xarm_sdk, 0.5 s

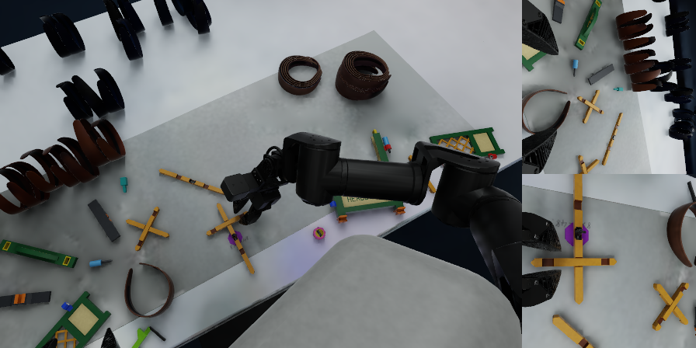R 387 -23 34, -2 49 -87, 100 3 0, 24. L 267 336 225, 78 -23 -59, -28 -96 0, 92. Camera 165 21 872, 34 -17 -93, -44 -90 0
right.set_servo_cartesian([387.3, -23.4, 34.4, -180.0, -29.7, 91.7])
right.set_gripper_position(222)
left.set_servo_cartesian([266.9, 336.2, 224.5, 179.7, -54.1, -15.8])
left.set_gripper_position(850)

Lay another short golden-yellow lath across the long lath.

right.set_servo_cartesian([388.5, -27.7, 43.4, -180.1, -29.8, 91.8])
right.set_gripper_position(277)
